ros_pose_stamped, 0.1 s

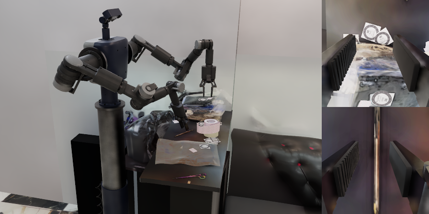R 424 200 44, 19 35 -92, 87 -49 0, 35. L 533 349 231, 0 0 -100, -96 -26 0, 43. Camera 944 -1676 892, -32 88 -34, 94 34 0
right_pose: {position: {x: 0.4245, y: 0.2002, z: 0.0441}, orientation: {x: -0.846, y: -0.493, z: -0.176, w: 0.105}}
right_gripper: {position: 0.0347}
left_pose: {position: {x: 0.5334, y: 0.3491, z: 0.2311}, orientation: {x: -0.795, y: 0.607, z: -0.002, w: 0.001}}
left_gripper: {position: 0.0426}

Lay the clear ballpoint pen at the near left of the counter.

right_pose: {position: {x: 0.4240, y: 0.2010, z: 0.0542}, orientation: {x: -0.846, y: -0.492, z: -0.176, w: 0.104}}
right_gripper: {position: 0.0511}
left_pose: {position: {x: 0.5335, y: 0.3469, z: 0.2316}, orientation: {x: -0.793, y: 0.610, z: -0.003, w: 0.000}}
left_gripper: {position: 0.0442}
